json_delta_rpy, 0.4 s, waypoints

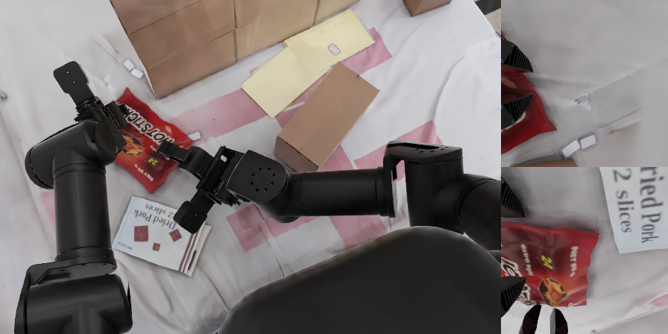R 457 77 30, 61 42 -67, 55 38 74, 64. L 610 169 41, 51 3 -86, 8 -100 1, 24. Camera 152 29 976, 21 -10 -97, -44 -90 0

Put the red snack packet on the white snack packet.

{"right": {"position": {"x": 2.7, "y": 4.0, "z": -0.4}, "rotation": {"roll": -0.4, "pitch": 0.7, "yaw": -0.6}}, "left": {"position": {"x": -9.5, "y": 0.9, "z": -9.2}, "rotation": {"roll": 0.4, "pitch": 1.2, "yaw": -0.2}, "grip": 0.25}}
